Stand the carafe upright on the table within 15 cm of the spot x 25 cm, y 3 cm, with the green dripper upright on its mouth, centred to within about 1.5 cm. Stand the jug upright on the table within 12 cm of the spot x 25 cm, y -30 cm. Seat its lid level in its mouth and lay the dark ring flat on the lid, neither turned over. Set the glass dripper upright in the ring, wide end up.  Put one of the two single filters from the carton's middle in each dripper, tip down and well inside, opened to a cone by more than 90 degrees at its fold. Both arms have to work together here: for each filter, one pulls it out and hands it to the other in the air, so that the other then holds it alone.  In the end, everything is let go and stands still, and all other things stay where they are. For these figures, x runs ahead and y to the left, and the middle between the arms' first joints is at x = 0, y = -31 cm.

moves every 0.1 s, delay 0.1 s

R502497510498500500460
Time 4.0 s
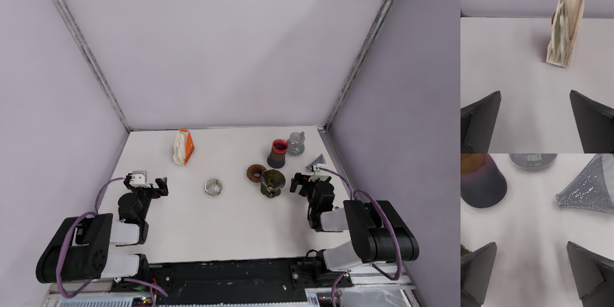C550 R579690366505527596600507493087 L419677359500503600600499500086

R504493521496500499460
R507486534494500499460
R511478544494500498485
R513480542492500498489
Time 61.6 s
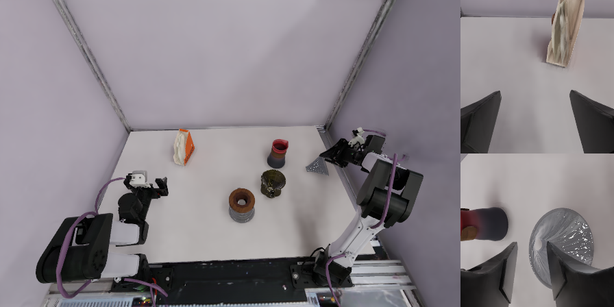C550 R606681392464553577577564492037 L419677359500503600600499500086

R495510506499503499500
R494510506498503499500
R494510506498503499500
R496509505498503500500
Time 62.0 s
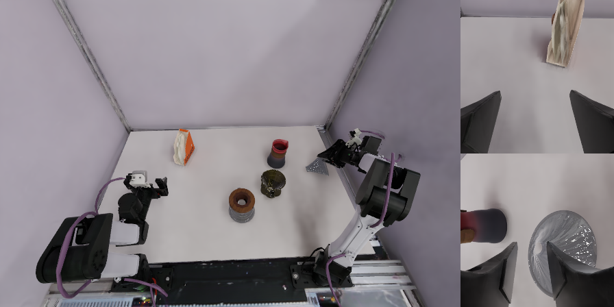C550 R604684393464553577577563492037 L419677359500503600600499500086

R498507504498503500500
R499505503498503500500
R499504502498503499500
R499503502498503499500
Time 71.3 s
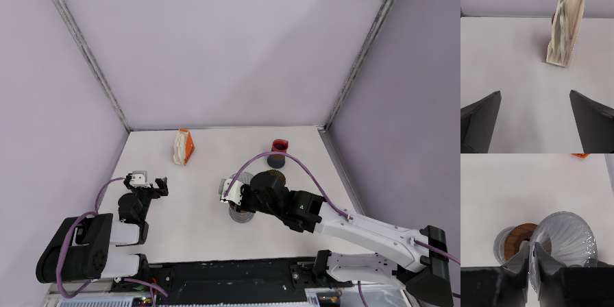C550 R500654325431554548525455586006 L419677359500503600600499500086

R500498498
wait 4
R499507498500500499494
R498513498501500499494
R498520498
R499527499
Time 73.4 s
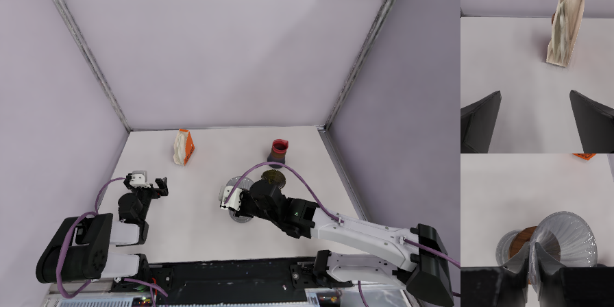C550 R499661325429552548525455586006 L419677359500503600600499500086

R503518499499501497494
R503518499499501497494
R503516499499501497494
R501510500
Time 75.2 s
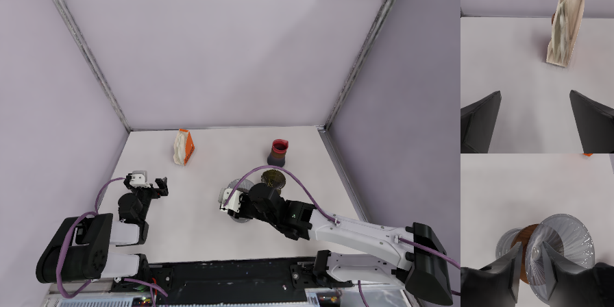C550 R499665325430552549525454585025 L419677359500503600600499500086

R502502499
hold
hold
hold
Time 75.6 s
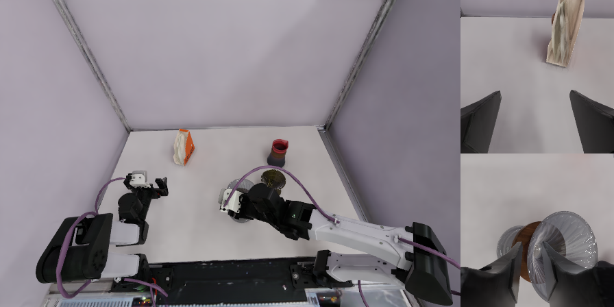C550 R500666325431554549525454585025 L419677359500503600600499500086

hold
hold
R502490495 L503504512497503500460
R504481490 L507508524494507499460
R505469487 L511513537490510499460
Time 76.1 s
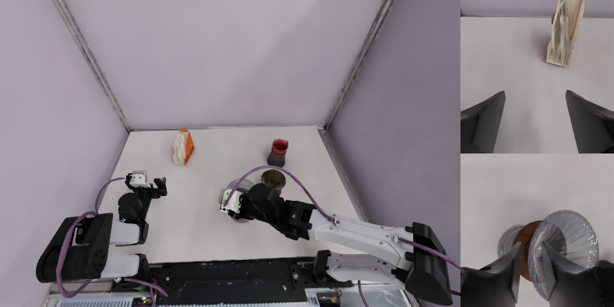C550 R500666324432555548524455586025 L419678360500504600600499500062

R503455487501499503500 L514517543488513498461
R501453491502499504500 L513518535488512498466
R499454501501498504500 L513523531487513497481
R496457509499497503500 L512525528486513497500
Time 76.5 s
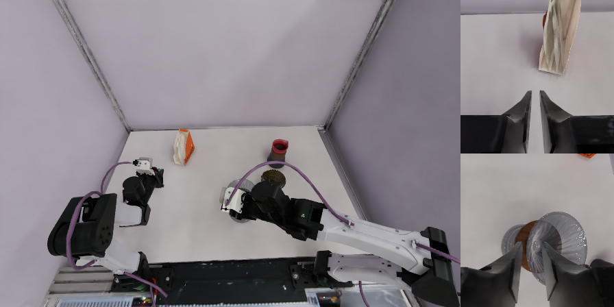C550 R500657321430554547524455586025 L422680373510511599599497490010

R492456515498495503500 L511525529486513496500
R490456522499493504500 L511525528486513496500
R491461523499490504500 L512526526486513495500
R492463523500488505500 L512527524486513495500
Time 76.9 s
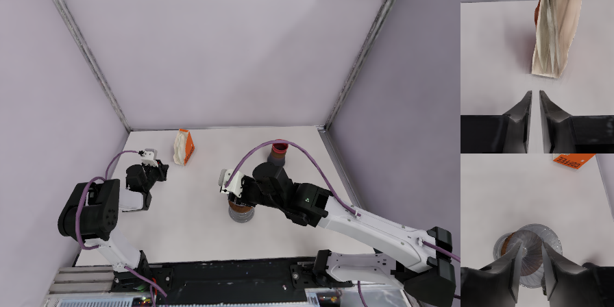C550 R499644327428551546526458587025 L424686383521521595598492480010

R491462524501487506500 L511527521487512495500
R490461525502485507500 L509525517487511495500
R489462525502485507500 L508523515488511495500
R491463527503484508500 L506517508491508496500
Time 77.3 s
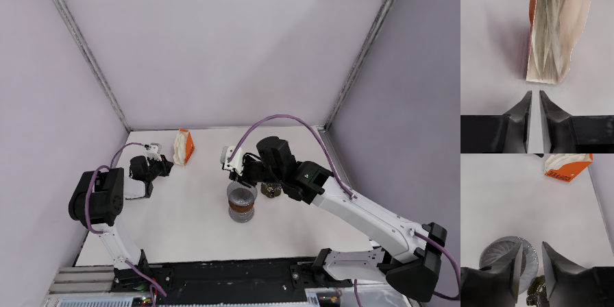C550 R497635337422548541523461589025 L427692391531529590595485472010

R493464527503484509500 L504512503494506497500
R495470520503486507500 L503508497496504498500
R500472520505486508500 L501505498497503498500
R504473521506485508500 L500504499498502499500
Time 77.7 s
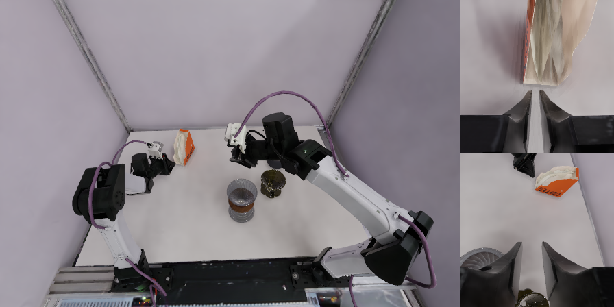C550 R496627348416542535519462591025 L428695392536533588593482469010

R508473524507486509500 L499504499498502499500
R512475530509486510500 L499503500
R512480529510485510500
R512480530511484511500
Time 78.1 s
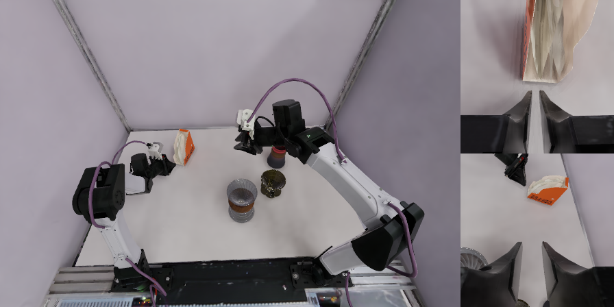C550 R501623358412536530515462591025 L428696392537534586593480468010

R512485529512485511500
R510488523512485510500
R508491516512486509500
R506492511511488508500
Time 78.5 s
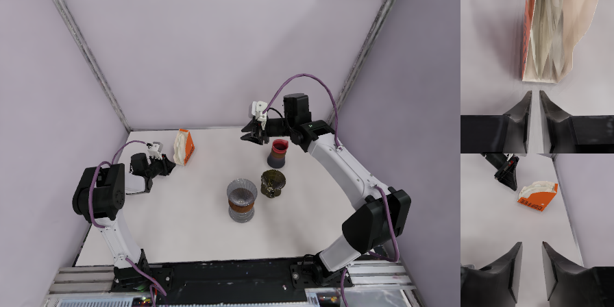C550 R506623369407527524512459591025 L428696392538534586592479467010

R505493509510490507500
R502495504508492505500
R503500503506493504500
R503505502504494503500
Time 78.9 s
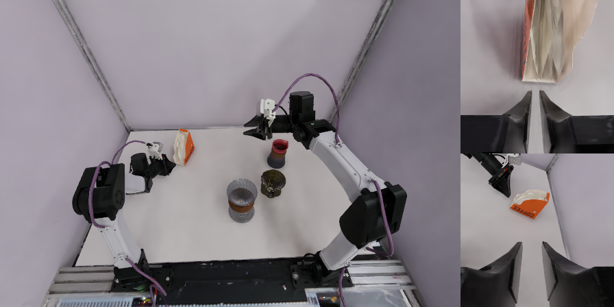C550 R508621372404520521509453588025 L428696392538534586592480467010

R505507503504494502500
R506508503503495502500
R506508503503495502500
R506508502503495502500
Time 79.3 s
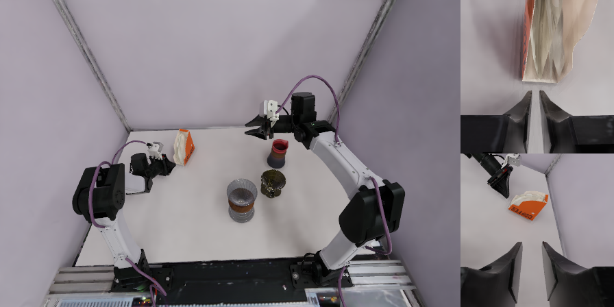C550 R510622374403518519508452587025 L428696392538534586592480467010

R504506501503495502500
R502505500502496501500
R500504499502496501500
R499503498502497501500
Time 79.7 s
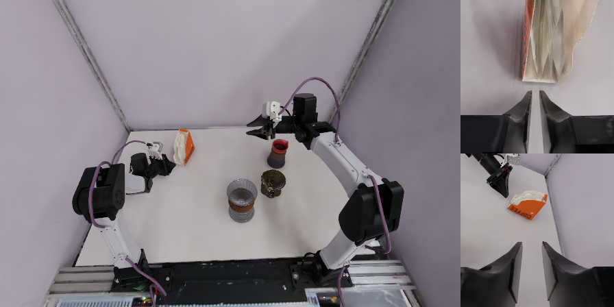C550 R511623375403517518508451587025 L428696392538534586592480467010

R499503498501497501500
R500504498501497500500
R500502498
R500502499
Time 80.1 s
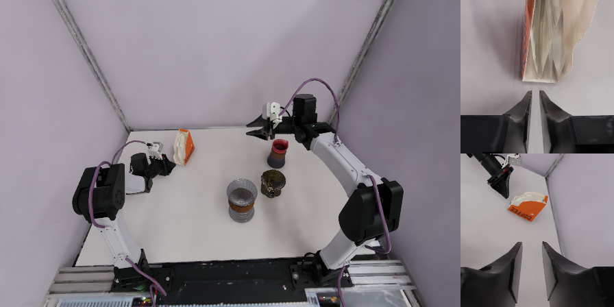C550 R511624374403516517507449586025 L428696392538534586592480467010

hold
hold
hold
hold
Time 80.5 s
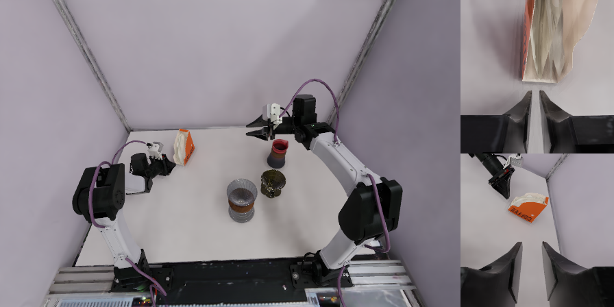C550 R511624374402516515505449586025 L428696392538534586592480467010

hold
hold
hold
R500498501
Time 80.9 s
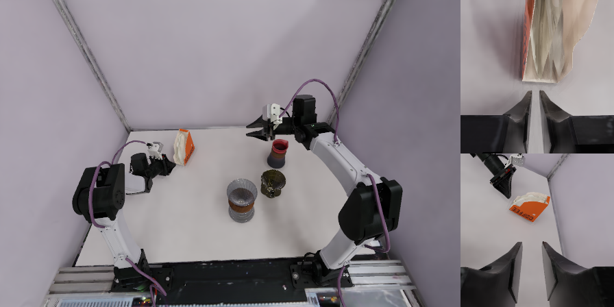C550 R511625374402516515505450586025 L428696392538534586592480467010

R501498501
R500498501 L502500503
R500498501 L503501506501501501500
R500497501 L504502509
R500497501 L504502506
R500497501 L504502506500501502500
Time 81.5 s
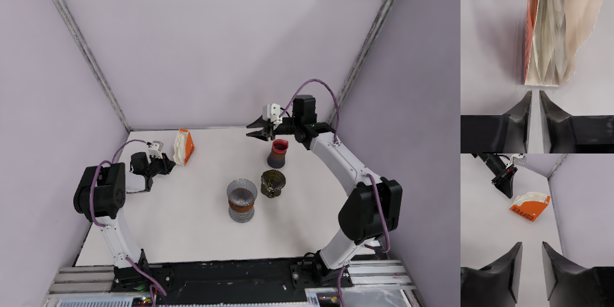C550 R511625374403516515505450586025 L428696394538533586592480467010

R500498500 L505502506
L506502508501501503500
L507505505
L507506501
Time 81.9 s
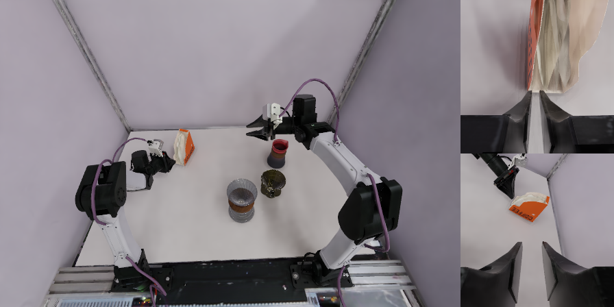C550 R511624374403516515505449586025 L428696396538532587593482467010

L506504500
L505502500
L505502500
L505502499
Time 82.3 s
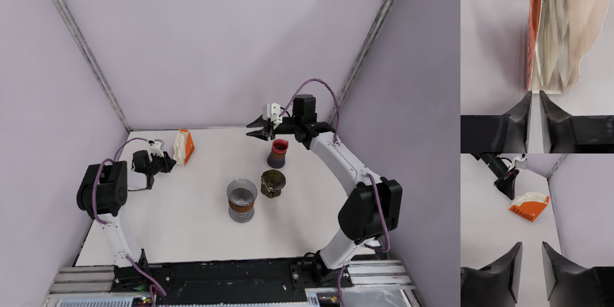C550 R511624374403516515505449586025 L428696397538533587593483466010

L504503499
L502502499
L500502499
L500502499
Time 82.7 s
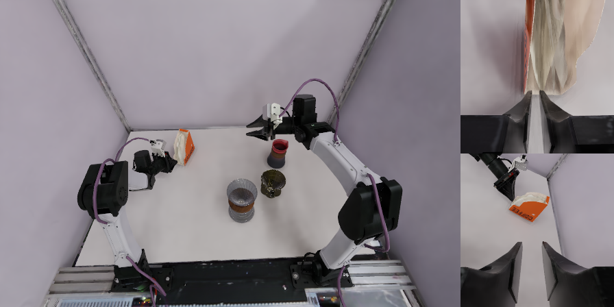C550 R511624374403516515505449586025 L429697397538533586593483466010

L500502499
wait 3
L502500499
L503500499
L503500499
L502500499
hold
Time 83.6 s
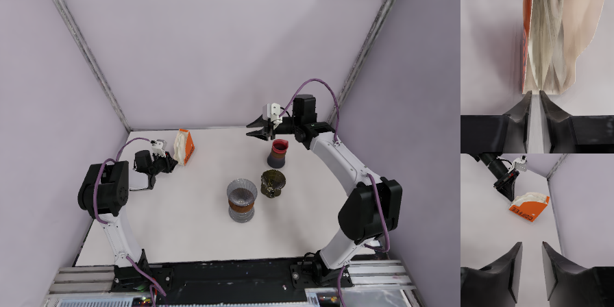C550 R511624374403516515505449586025 L430697396538534586592483466010

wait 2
L501501501
L503502504
L503502504
L504502506
L503500509
L502498509
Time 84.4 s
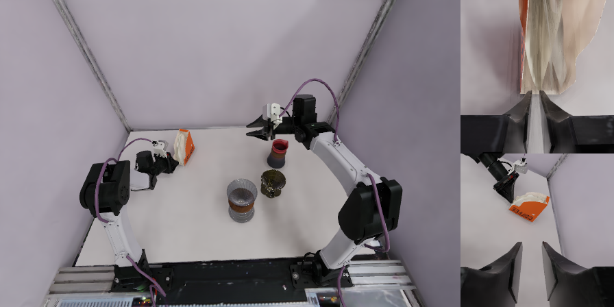C550 R511624374403516515505449586025 L431699397538535586592483466010

L501497507
L500497504
L500497503
L500497503
L500497503
L500497503
L500497503
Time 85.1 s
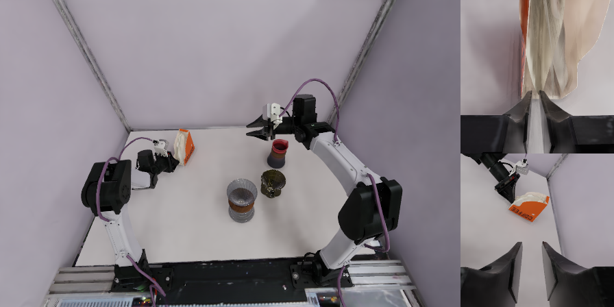C550 R511624374403516515505449586025 L431698398538534586593484466010

L500498502
hold
hold
hold
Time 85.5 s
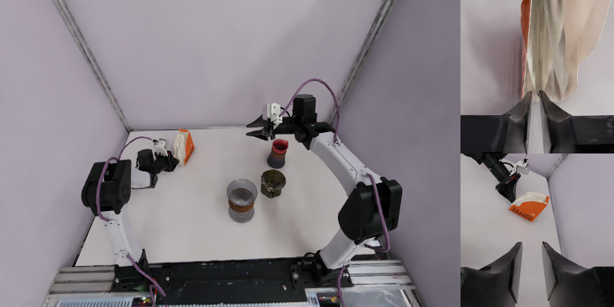C550 R511624374403516515505449586025 L431698399538534586593484466010

L500500500500500500490
L500500500500500500490
L500500500500500500494
hold
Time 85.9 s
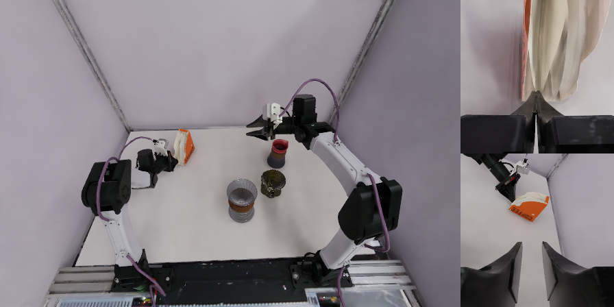C550 R511624374403516515505449586025 L431698399538534586593483466000

hold
hold
hold
hold
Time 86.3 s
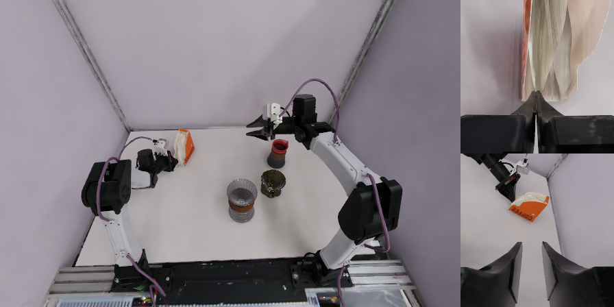C550 R511624374403516515505449586025 L431698399538534586593483466000

L497495494
L494490489
L489483482
L487476476
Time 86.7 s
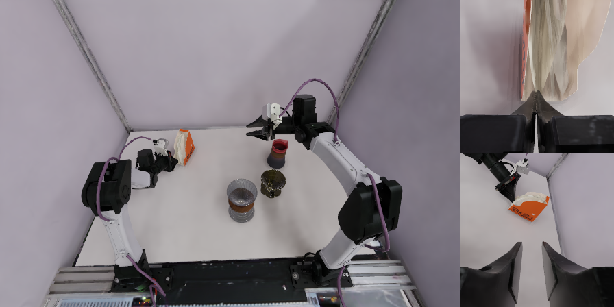C550 R511624374403516515505449586025 L431698399538534586593483466000

L484463472
L482454473
L487463476
L489467475499504501500
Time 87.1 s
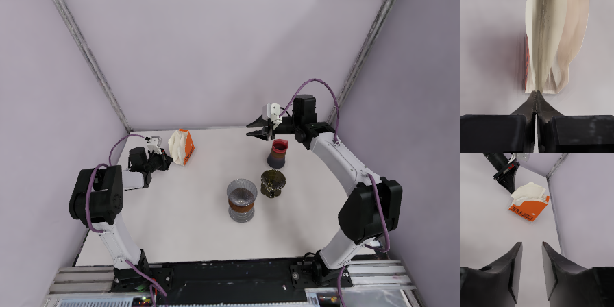C550 R511624374403516515505449586025 L427687394536532588593483468000

L490472473497505502500
L491477473496505502500
L492467478499509505500
L495458482502513508500
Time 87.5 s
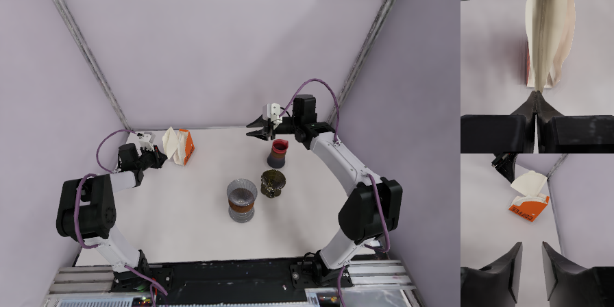C550 R511624374403516515505449586025 L424678390537533587593484467000

L497459487503514509500
L501455487504517511500
L506455485505520513500
L513457484505523515500
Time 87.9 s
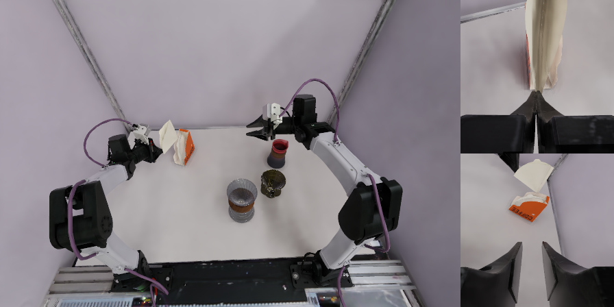C550 R511624374403516516505449586025 L422666389543533584590492457000

L517459483505523515500
L522466481505523515500
L527472480504523514500
L534478479504524514500
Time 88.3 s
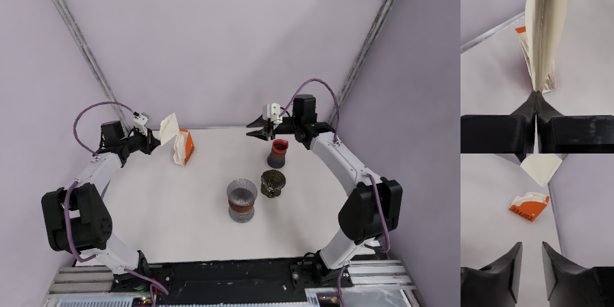C550 R511624374403516516505449586025 L424654390551536578582507443000

L538480480505525515500
L538483481506526516500
L537487481505526516500
L535493482505525516500
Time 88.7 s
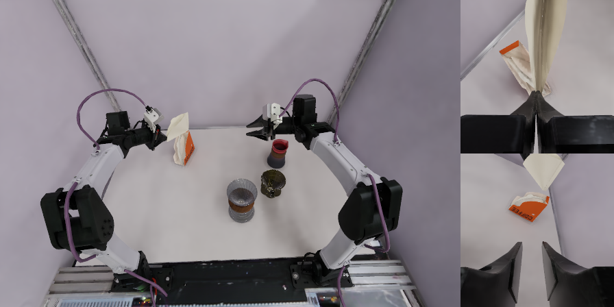C550 R511624374403516516505449586025 L435646388560540569566523429000

L534500483503525515500
L533504483502525515500
L533502484502525516500
L533498484503525516500
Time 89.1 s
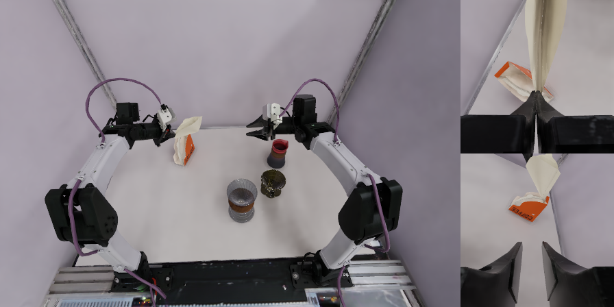C550 R511624374403516516505449586025 L445642387567546558545537419000

L533496483504525516500
R491501502 L531495482503524517500
R483502503 L527495483502523517500
R483502504 L517500484500517513500
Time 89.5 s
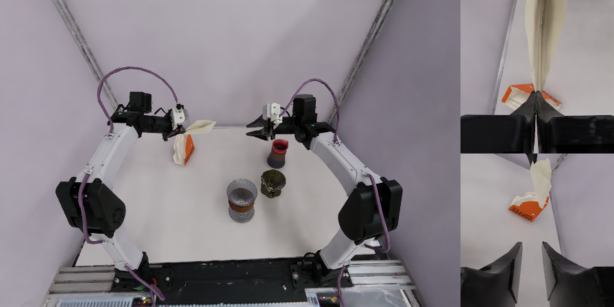C550 R511624374403516516506449586025 L456637387572552546520548415000

R479505505 L512503483499514512500
R480507508 L507506482497511510500
R480509510 L508502485498510509500
R481511510 L509501487498509508500
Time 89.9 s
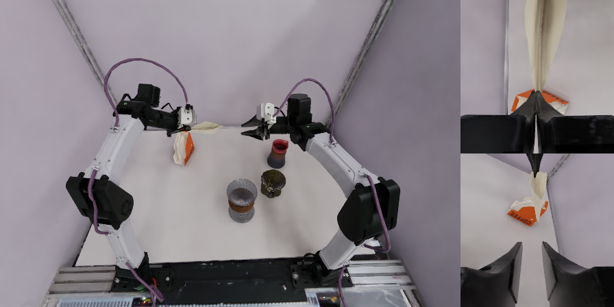C550 R506623374402515516505448585025 L461634386572558539504553415000

R483511511 L504505487497507506500
R485510511 L501507488496505504500
R486508511 L498509488495503503500
R486507511 L498507490496502502500
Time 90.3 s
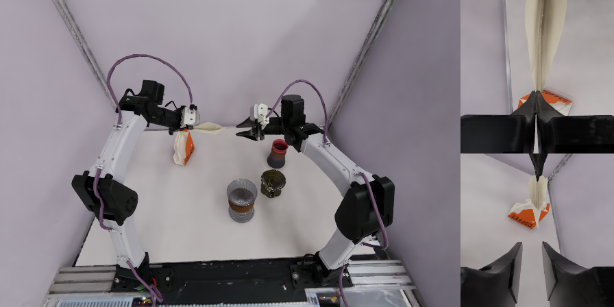C550 R502624374403516516505449586025 L463633385571561536497553416000

R486506511 L499506491497502501500
R487504510 L499505492497502501500
R490502509 L500504493497502501500
R493500509 L500504493497502500500
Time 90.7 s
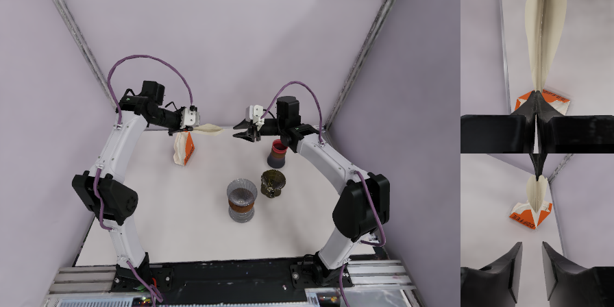C550 R499626375403517516505450587025 L463634384570562535496552415000

R494499509 L500502496
R494499508
R494499508
R495500507 L501499500
